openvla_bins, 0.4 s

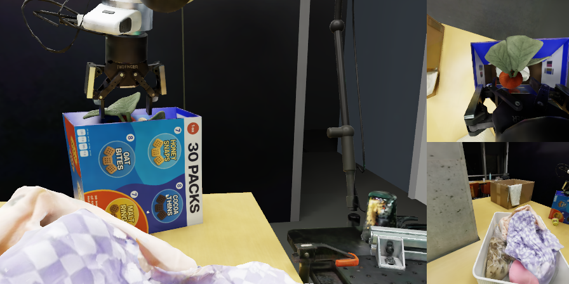R -173 -52 793, -10 90 43, 90 -10 42, 89. Camera 357, 0 -98 -22

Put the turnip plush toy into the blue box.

133 78 106 128 128 128 255
